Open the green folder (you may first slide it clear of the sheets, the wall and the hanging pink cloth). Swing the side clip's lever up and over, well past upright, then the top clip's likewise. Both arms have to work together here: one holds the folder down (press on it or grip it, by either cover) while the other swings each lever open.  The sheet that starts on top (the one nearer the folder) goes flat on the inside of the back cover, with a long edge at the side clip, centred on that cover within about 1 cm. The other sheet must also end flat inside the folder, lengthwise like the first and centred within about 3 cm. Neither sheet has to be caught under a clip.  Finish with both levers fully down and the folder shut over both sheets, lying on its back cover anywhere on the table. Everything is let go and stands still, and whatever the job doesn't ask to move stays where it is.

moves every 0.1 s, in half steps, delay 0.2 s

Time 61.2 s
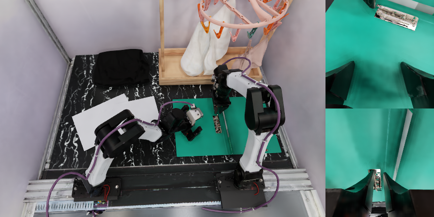C561 R567721365502600503600498503018 L538720348582544538542500409091

R501530474488500502500 L486526492494498511500
R501528470488500502500 L486526492495498510500
R502524471488500502500 L486526492494498511500
R501520476488500502500 L486526492495498510500
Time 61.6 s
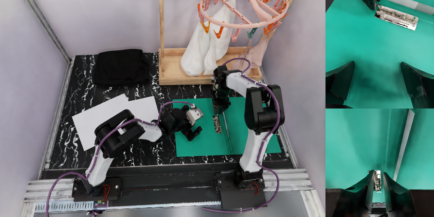C561 R567722364502600503600498503018 L538720348582544538542500409091

R502516482491500504500 L486526492494498511500
R500514483491500504500 L486526492493498509500
R500514483491500504500 L486526492494498511500
R500514483491500504500 L486526492495498510500
R500514483490500502500 L486526492495498510500
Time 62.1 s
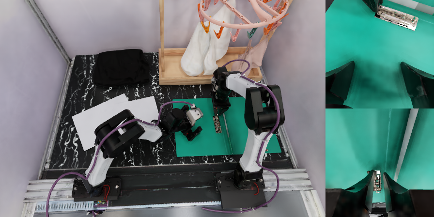C561 R567723363502600502600498503018 L538720348582544538542500409091

R500514483492500501500 L486526492493498509500
R501512487494500500500 L486526492494498511500
R502508489 L486526492494498511500
R502502495 L486526492494498511500
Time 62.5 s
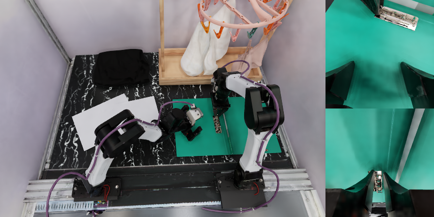C561 R567724362501600500600499503018 L538720348582544538542500409091

R502502495 L486526492494498511500
R502502495 L486526492494498511500
R502502495 L486526492494498511500
R503502497 L486526492494498511500
R501500497 L486526492494498511500
L486526492494498511500
R502502499497500499481 L486526492494498511500
R502502499497500499481 L486526492494498511500
R499500498498498501488 L486526492495498510500
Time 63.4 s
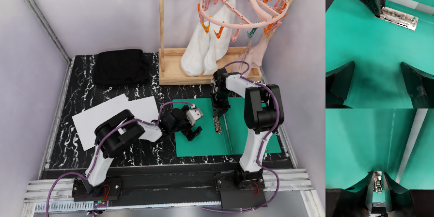C561 R567724362501600499600499503015 L538720348582544538542500409091

R499502498498498501492 L486526492495498508500
R499502498500498500492 L486526492493498509500
R499502498500498500492 L486526492494498511500
L486526492495498510500
L486526492494498511500
L486526492494498511500
L486526492495498510500
L486526492494498511500
L486526492493498509500
L486526492493498509500
L486526492495498510500
L486526492494498511500
L486526492494498511500
L486526492494498511500
L486526492495498508500
L486526492495498510500
R500496500502500499492 L486526492494498511500
R498490501508500499492 L486526492494498511500
R498480501515500501492 L486526492494498511500
R499472498523500499492 L486526492495498510500
R499462498530500501492 L486526492494498511500
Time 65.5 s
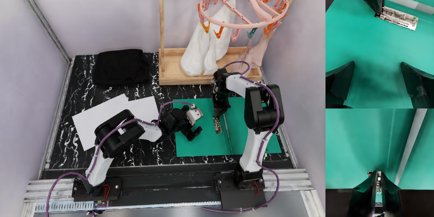C561 R567724361501600500600499503009 L539720348582544538542500409091

R499454503537500501492 L485526495494496511500
R496446506539500502492 L484526498493494509500
R495438508541498501492 L481528501494490511500
R491440514533496502492 L478528504494488511500
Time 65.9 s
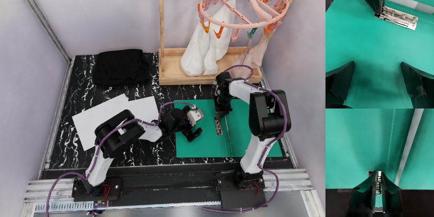C561 R568724359501600509600499501009 L539720347583543534538500407091

R486444520527496502492 L477528507494486511500
R484452525520496503492 L474532510494484513500
R482456524519494504492 L472534511495484515500
R482456524519494504492 L472534511495484515500
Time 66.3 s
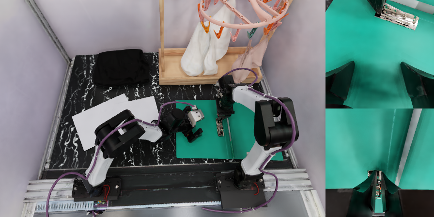C561 R570722357502599517600498500009 L540719346585542532536499407091

R482456524519494504492 L472534511495484515500
R483456524517496504492 L472534511495484515500
R483462522515496505492 L472536511495484515500
R480472521512496508492 L469540510496486517500
R481482518510498509492 L467546509495486519500
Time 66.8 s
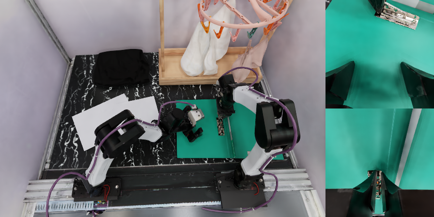C561 R570719357504598520600496501009 L541718346586540532536499407091

R481488516505498509492 L466548507493486520500
R481490516505498509492 L466550507493486520500
R481490516505498509492 L466550507493486520500
R482490515505498509492 L466550507493486520500
R482490515505498509492 L466550507493486520500
R484492513505500509492 L465550505493486520500
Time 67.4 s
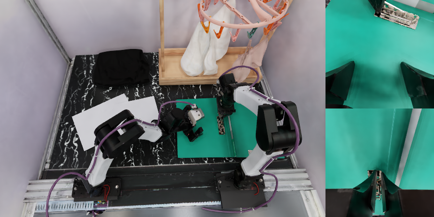C561 R570718358504597522600495502009 L541717346586539533536499407091

R487494510504500509492 L467552504493486520500
R488494509503502507492 L467552502491486521500
R490496506503502507492 L467552502491488521500
R491496505502502506492 L468554502491488521500
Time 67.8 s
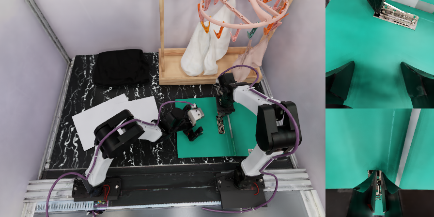C561 R569717359504597523600496503009 L541717347586539534537500407091

R493496503502502506492 L468554500491488521500
R493498503500502506492 L468554500491488521500
R493498503500502506492 L468554500491488521500
R494498502 L468554500491488521500
R496498500 L469556497489488521500
L469556497489488521500
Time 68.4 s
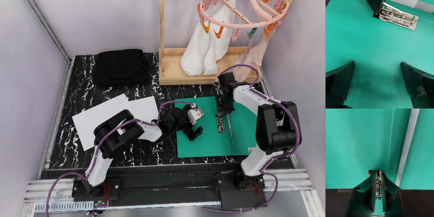C561 R569717360502597524600497504009 L541717347586539535537500407091

L469556497489488521500
L469556497489488521500
L469556497489488521500
L469556497489490521500
L469556497489490521500
L469556497489490521500
L468556495489490521500
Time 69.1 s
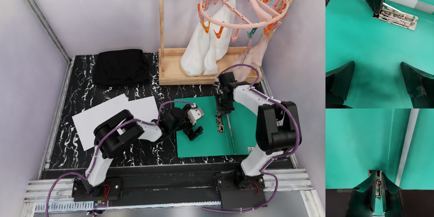C561 R568716360501597524600498504009 L541716348585539535538500407091

L468556495489490521500
R498518501 L468556495489490521500
R498532505 L469556497489490521500
R498538505 L468556495489490521500
R498548505 L468556495489490521500
R499554503 L470558495489490521500
R499560503 L469558493488490520500
R501560497 L470558490486490520500
R506562493496502495491 L472558489486492518500
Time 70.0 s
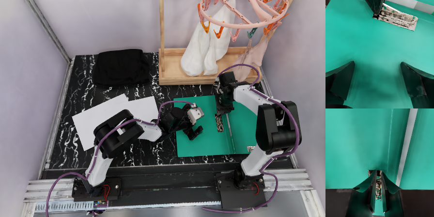C561 R567717361499597526600500504009 L541716349585539536539502408091

R507560491495502493491 L472556487486492518500
R509558490493502494491 L473556487486494518500
R510556487493502494514 L473554487486494518500
R510556487493502494509 L475554486485494517500
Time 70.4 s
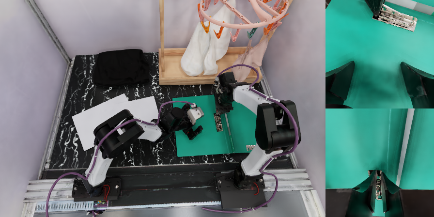C561 R567717362498596527600501503010 L540717349584539538540503408091

R512556487493500492508 L475554486485494517500
R537558479491498476500 L484526493493494509500
R539558478491496476500 L484528493494494511500
R538554477488496475500 L484528493494494511500
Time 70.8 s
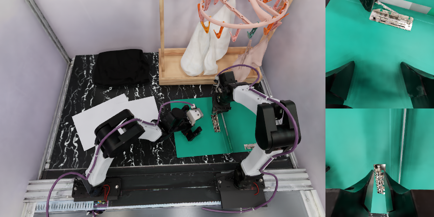C561 R563717364491595529600510501020 L539720348582543536540501408091

R539534474488496475500 L485526495493494509500
R539508472488498475500 L485526495494494511500
R539496472491500476500 L485526495494494511500
R540492476491500478500 L484526493494494511500
